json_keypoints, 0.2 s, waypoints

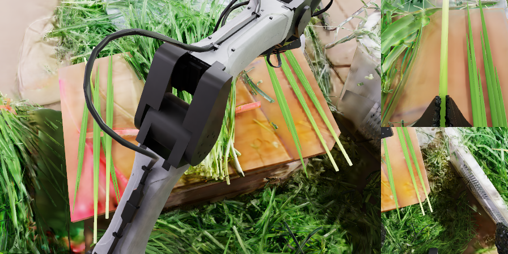R 270 -248 309, 46 2 -89, 3 -100 0, 94. L 504 -50 53, 50 13 -86, 23 -97 -2, 7. Camera -7 16 688, 43 12 -89, 5 -99 -10
{"right": {"points": [214.5, -250.3, 415.6, 267.9, -191.2, 309.3, 271.4, -305.1, 308.8]}, "left": {"points": [444.6, -65.3, 155.8, 507.5, -62.7, 52.7, 501.4, -36.4, 53.2]}}

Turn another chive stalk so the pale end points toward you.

{"right": {"points": [214.4, -250.3, 415.7, 267.9, -191.1, 309.4, 271.4, -305.1, 308.9]}, "left": {"points": [421.3, -67.5, 199.3, 472.6, -73.3, 90.3, 470.8, -48.3, 91.0]}}
